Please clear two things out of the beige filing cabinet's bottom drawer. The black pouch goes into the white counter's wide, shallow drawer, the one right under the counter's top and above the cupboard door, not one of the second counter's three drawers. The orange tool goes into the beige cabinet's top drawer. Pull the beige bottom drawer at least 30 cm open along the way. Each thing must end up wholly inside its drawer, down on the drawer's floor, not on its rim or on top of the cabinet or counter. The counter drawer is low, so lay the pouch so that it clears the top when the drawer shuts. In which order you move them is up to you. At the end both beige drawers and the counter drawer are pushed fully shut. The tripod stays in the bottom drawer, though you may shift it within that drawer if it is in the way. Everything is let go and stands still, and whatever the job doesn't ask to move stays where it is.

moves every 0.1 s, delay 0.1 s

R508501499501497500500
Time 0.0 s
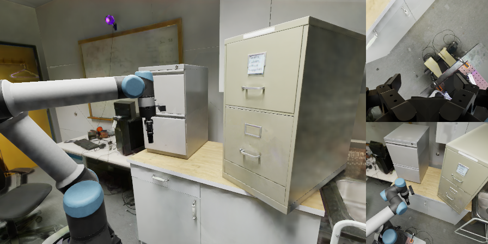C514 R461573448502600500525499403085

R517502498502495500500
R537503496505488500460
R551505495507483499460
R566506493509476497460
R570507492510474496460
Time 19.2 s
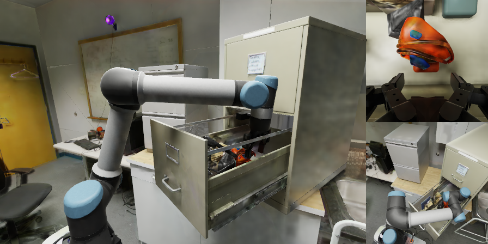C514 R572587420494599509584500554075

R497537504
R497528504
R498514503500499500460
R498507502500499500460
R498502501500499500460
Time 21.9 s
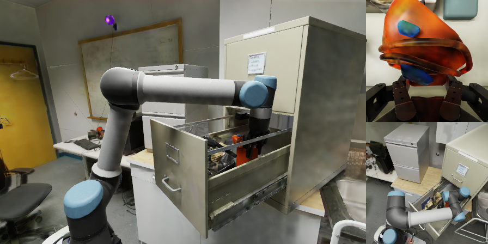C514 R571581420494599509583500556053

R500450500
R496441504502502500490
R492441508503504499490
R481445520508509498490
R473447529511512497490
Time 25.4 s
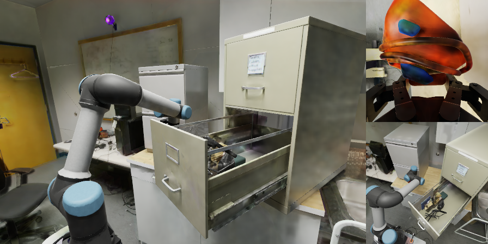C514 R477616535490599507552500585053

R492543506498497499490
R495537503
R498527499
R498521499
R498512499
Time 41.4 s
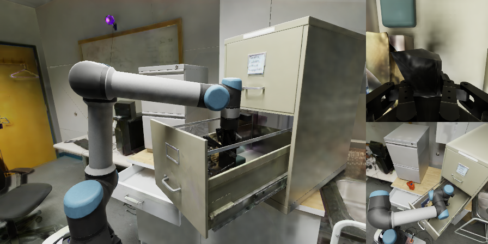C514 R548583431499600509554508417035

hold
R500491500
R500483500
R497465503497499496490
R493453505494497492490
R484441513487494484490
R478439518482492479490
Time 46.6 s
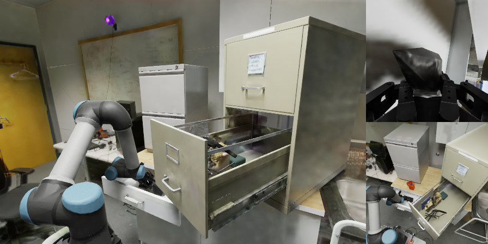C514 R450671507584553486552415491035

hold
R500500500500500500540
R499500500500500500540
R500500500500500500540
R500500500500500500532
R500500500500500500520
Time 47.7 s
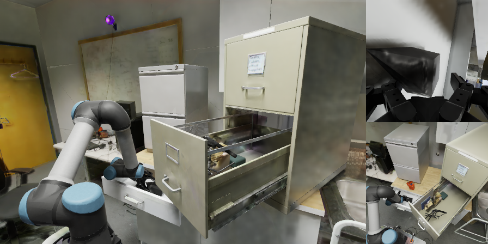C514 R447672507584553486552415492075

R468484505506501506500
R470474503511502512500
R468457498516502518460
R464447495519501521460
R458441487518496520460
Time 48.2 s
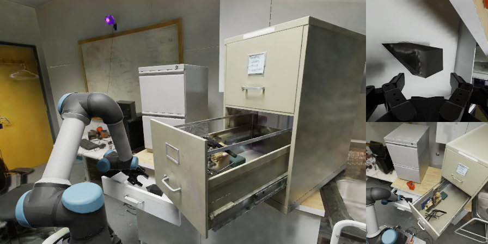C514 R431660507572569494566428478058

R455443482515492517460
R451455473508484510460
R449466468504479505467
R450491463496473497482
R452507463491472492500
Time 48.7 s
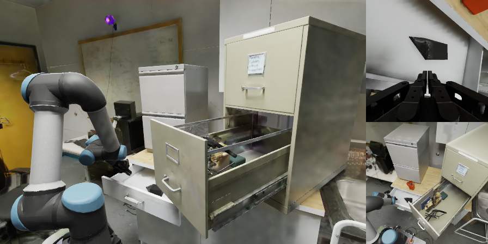C514 R410642494559579518581442490001

R458531466485470485500
R462544469482470482500
R472558478479471479500
R477563484479473479499
R487557494482478482499
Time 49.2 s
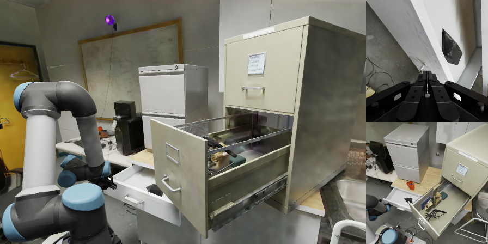C514 R395659483568569526559428536001

R492548499485482484499
R502529511490489490499
R507518518494493494499
R511505521498498498499
R510502519
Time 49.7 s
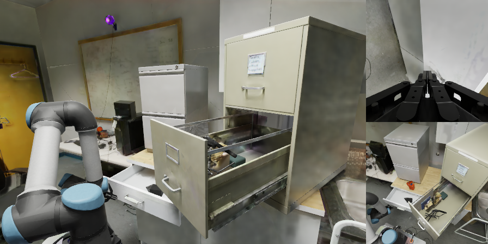C514 R394676485574560529535428560001

R508500515
R506500512
R505500510
R505500510
R506500510
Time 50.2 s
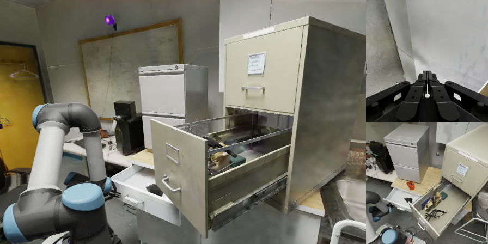C514 R397676491575560529534428561001

R506500510
R509500515
R511500519502500500499
R516500529503500499499
R520500535504500498499
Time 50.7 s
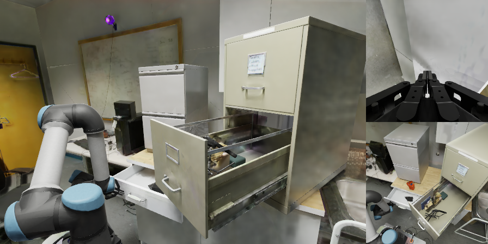C514 R401676497575559530533427560001

R526499546505500497499
R529499552506500497499
R533499557507501497499
R534499559507501497499
R533498558507500497499
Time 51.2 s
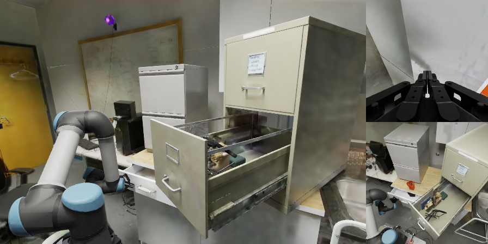C514 R414676521578553535530421553001

R532498555506500497499
R528498547506500497499
R524498542505501497499
R518498531504500498499
R514498524
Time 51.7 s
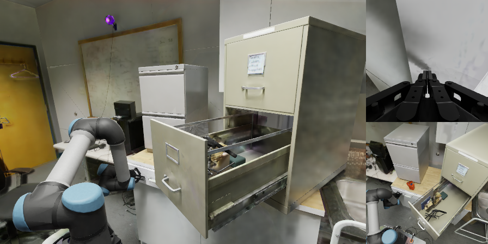C514 R426676541580546539526416547001

R509499514
R507499511
R505499507
R504499506
R503499504
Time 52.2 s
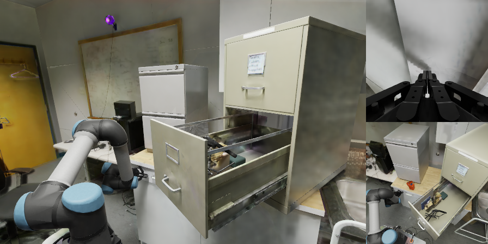C514 R428676545580546539526415547001

R502500503
R502500502
R502500501
R502499501
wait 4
R494498494
R488496488
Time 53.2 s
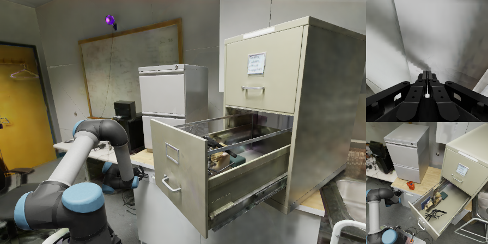C514 R429676546580546539526415546001

R483486475495499500499
R482477468490497499499
R493463465479494499499
R505456469473492498499
R518445469468490499499
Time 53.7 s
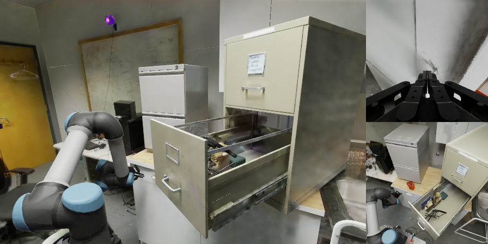C514 R424667534579552534523424561001

R521440467468489500499
R524437466471490502499
R525437466474491503499
R526438466479492504499
R526437465480492505499
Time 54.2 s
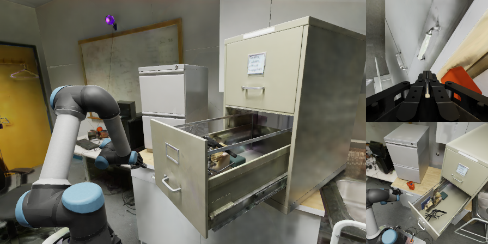C514 R436638518573566517511464593001

R525438465483492505499
R525438465485493505499
R525439464488493505499
R526440463489494505499
R526440462490494505499
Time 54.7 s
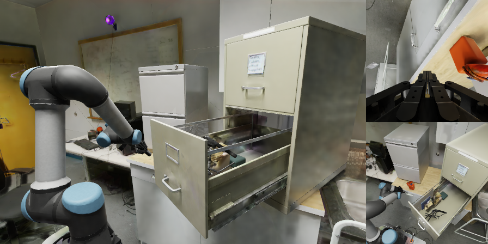C514 R448610502566575509502486599001

R525441462491494505499
R525440462493495505499
R525441462495495505499
R525441461496496505499
R524441460496495505499
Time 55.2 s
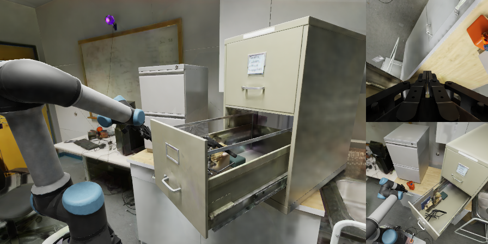C514 R459586487560580505496497600001

R523442458497496504499
R522443456497497504499
R521445454498498504499
R521445452498498504499
R519448449498499504499
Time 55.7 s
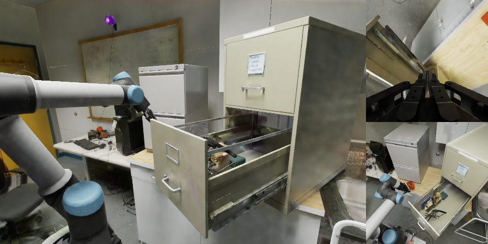C514 R470561467553584504491501600001

R518450447498500504499
R516454444498502506499
R515456441499503506499
R512461437499506507499
R510466434499507508499
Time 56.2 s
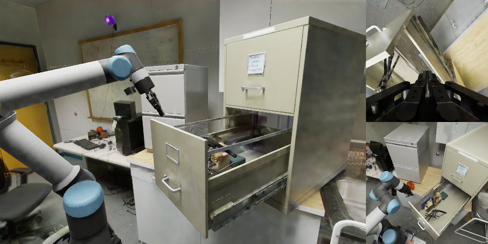C514 R478538439545589500494504600001

R508474431499511510499
R507479429500513511499
R504490427503517513499
R503497426506518515499
R502510428512521517499
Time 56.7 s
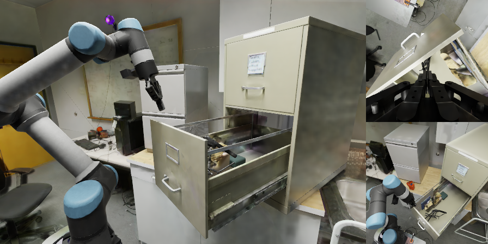C514 R482530410529595493513503599001

R503516430516523517499
R505527438524524515499
R508531444529523513499
R512533455534521508499
R513532462535520505499
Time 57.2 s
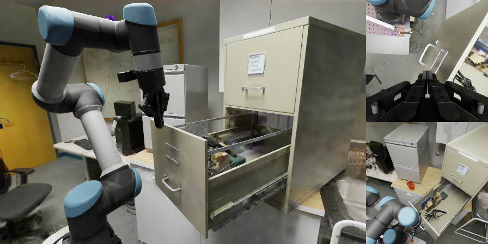C514 R485541378507597525551475582001

R513529472533518500499
R512526477531517498499
R515520487525514497499
R517516492521511498499
R519509503511506499499
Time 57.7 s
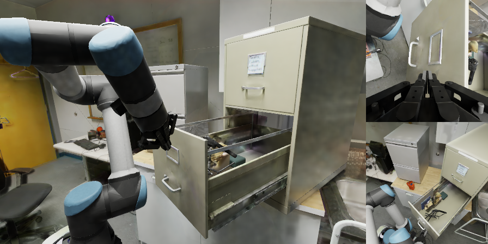C514 R491551369520577561567444549001

R519505508506503499499
R512502509
R505502505
R500502502
R500502502
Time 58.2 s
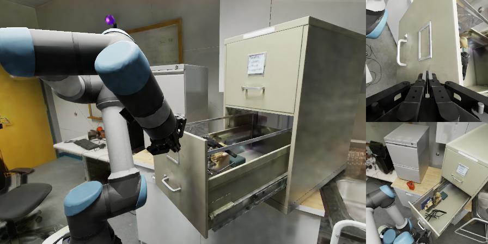C514 R496552371522573565568441544001

R500501502
R500501502
hold
R502501502
R505500504
R507500505
R508500506
R509500505
R509500506
R509500505
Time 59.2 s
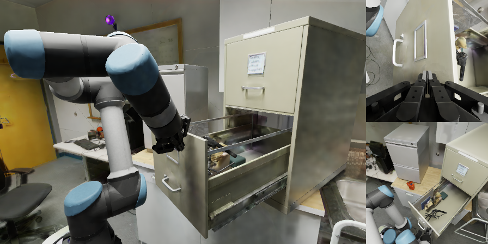C514 R499553373522573565568441544001

R509500505
R513500508
R517500511
R526499516501500498499
R531499520502500497499
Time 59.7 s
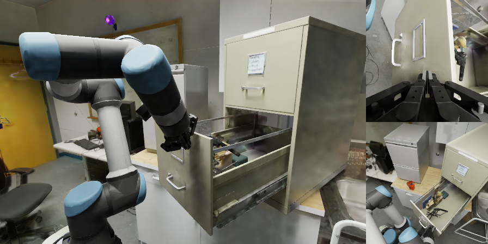C514 R505553377522573565568441544001

R540499526503500496499
R545499529503500496499
R549499531503500495499
R548499531503500495499
R548498531503500495499
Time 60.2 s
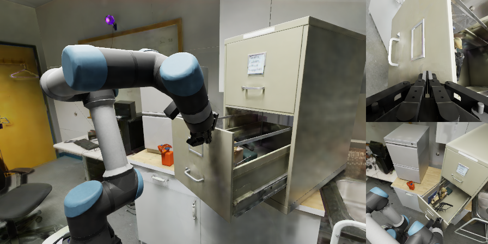C514 R523553388526569567564436542001

R549498531503500495499
R549498531503500495499
R549498531503500495499
R549497531503500495499
R549497531503500495499
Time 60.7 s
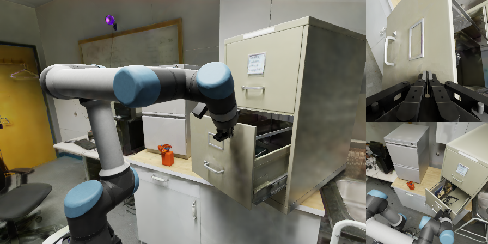C514 R544553402530565570560430539001

R549497531503500495499
R549497531503500495499
R549496531503500495499
R549496531503500495499
R548496530503500495499
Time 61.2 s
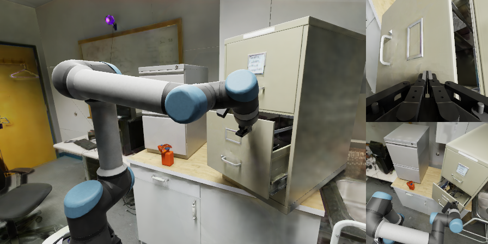C514 R567553418535559573555424535001

R548496530503500495499
R544496527502500496499
R540496525502500496499
R530496519501500497499
R524497515501500497499
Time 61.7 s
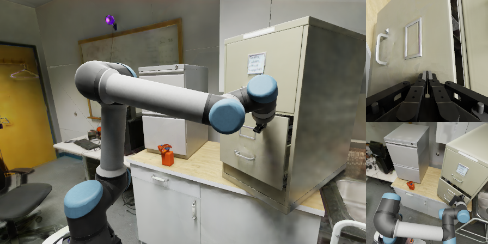C514 R586553430538554575551420532001

R516497509
R512497507
R508497504
R506498503
R504498502
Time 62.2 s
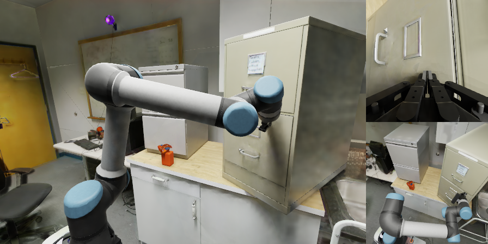C514 R590553433538554575550420532001

R503498501
R502498501
R502498500
R502498500
R501498500
R501498500
R501498500
R501498500
R501498500
R501498500
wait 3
R495497495
R489496489
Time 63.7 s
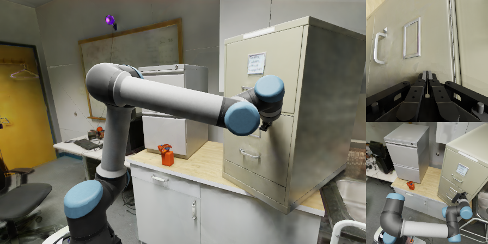C514 R591552433538554575550419532001

R479493481
R474492477
R474486484493503500499
R477483494487507501499
R473469508477513500525
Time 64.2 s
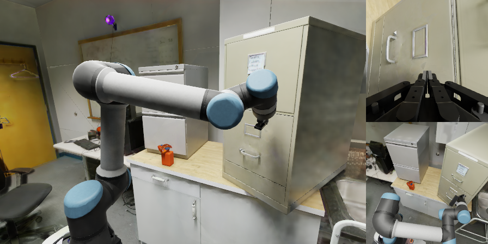C514 R582548426540557572550421535001

R467459514473518498525
R462447522473521494524
R462445524477522492511
R466442529481523489500
R470441532484524487500
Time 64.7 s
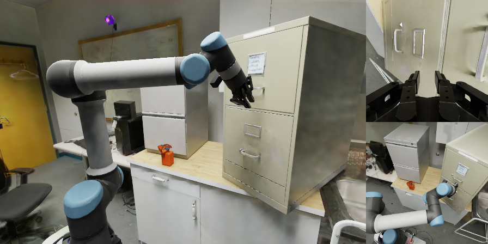C514 R568528434560574532557433547026

R480445536487524486500
R486450538489523486500
R494464530492518488500
R497476522494514491500
R505493509497508495500
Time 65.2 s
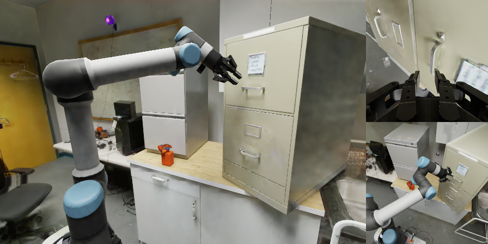C514 R561505450579561494558429540026

R510502505498505498500
R515511498
R517514497
R512511497
R506507498
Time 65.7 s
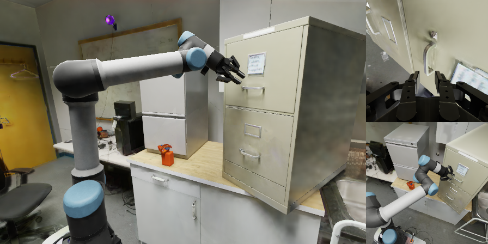C514 R566507451580559489558428538026

R501504499
R500504499
R500503499
hold
hold
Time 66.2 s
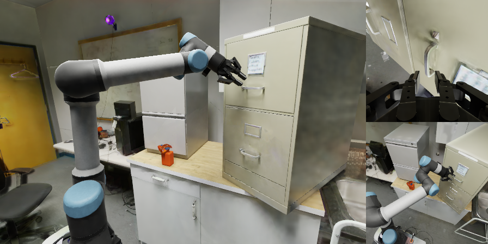C514 R567508450580559489558428538026

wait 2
R505504499
R511509498
R520515496
R524519495
R523519496
R518517498
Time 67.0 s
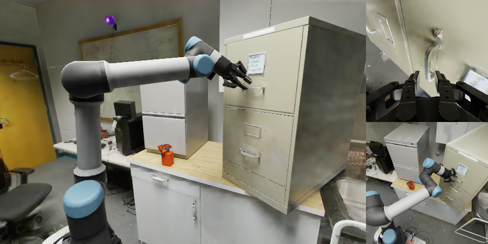C514 R573514449580559489558428538026

R511514500
R507513501
R503508501
R501503501
R497500498
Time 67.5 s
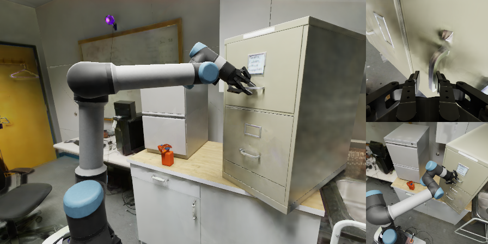C514 R577519449580559489558428538026

R494500496
R487500491
R483500489
R474499483499500501500
R469499479
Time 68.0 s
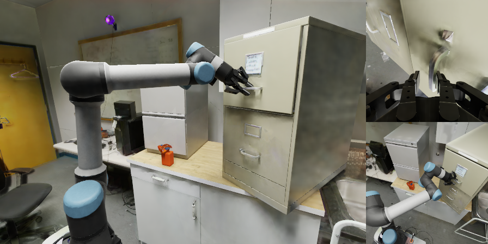C514 R573519446580559489558428538026

R462499475499500502500
R459499473499500502500
R457499472
R457499471499500502500
R457499471
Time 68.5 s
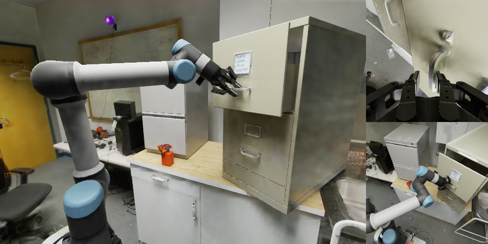C514 R556519435578561488560430540026

R457499472
R457499472
R458499472
R457499471
R457499471
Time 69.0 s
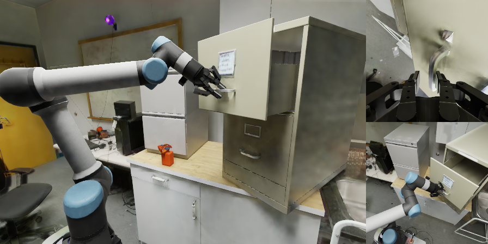C514 R537518422578562488561431540026

R457499471
R458499472
R458499472
R458499472
R463499475
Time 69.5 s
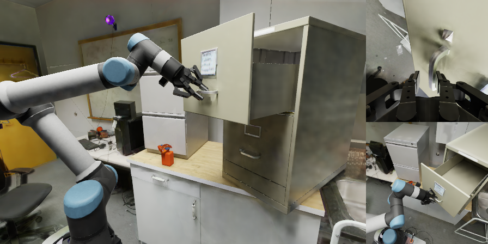C514 R517518409578562488561431540026

R467499478
R477499485
R483499489
R492500495
R495500497
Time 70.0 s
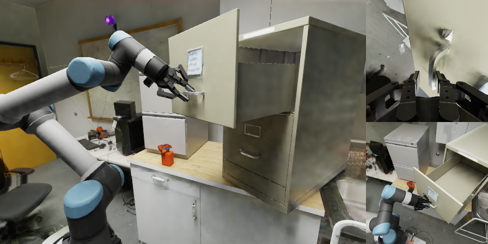C514 R507518402578562488561431540026

hold
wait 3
R495493502
R492486504
R479479507499499500500
R469477509
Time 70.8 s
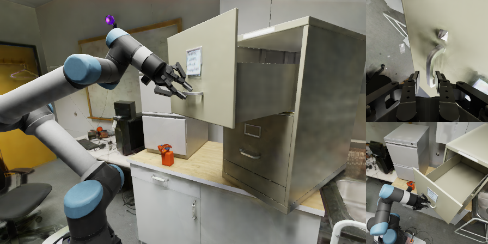C514 R505515403578562488561431540026

R459485519497495501500
R457495528495492502500
R453509540493485503540
R451516546493481504540
R455525553494477506540
